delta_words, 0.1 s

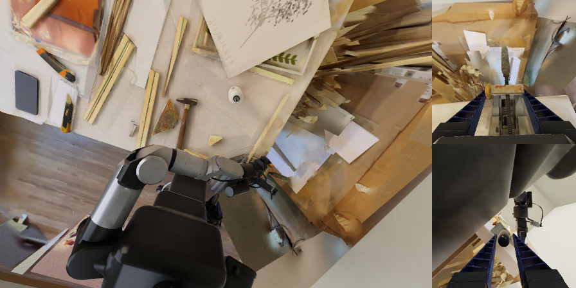R 0 728 -629, 3 -26 96, 60 -76 -23, 37. L 229 734 -461, 70 63 -33, -43 0 -90, 78. Camera 769, 1 91 -41, 100 -1 0

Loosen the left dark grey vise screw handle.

R right 0 close 3 L right 0 close 28
